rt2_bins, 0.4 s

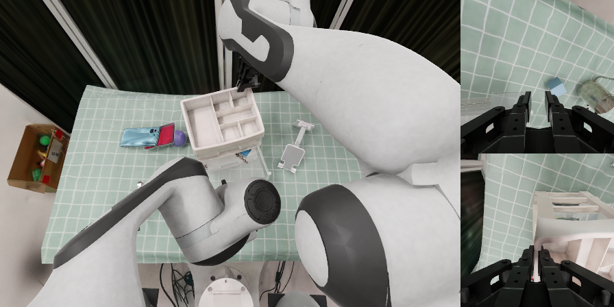R 629 -62 247, -9 26 -96, -95 -31 0, 5. L 289 10 161, 14 31 -94, -40 89 24, 19. Camera 166 -40 848, 38 0 -93, 3 -100 1

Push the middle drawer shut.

0 128 128 128 128 128 128 254 145 123 103 140 125 108 199
